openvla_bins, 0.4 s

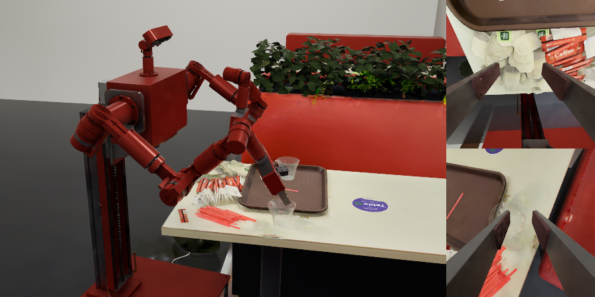R 192 153 1623, 47 71 53, 18 51 -84, 32. L 45 18 2046, -13 94 33, -22 29 -93, 65. Camera 818, 0 -94 -34

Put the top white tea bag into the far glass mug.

128 128 128 128 128 128 85 97 112 144 135 147 139 172
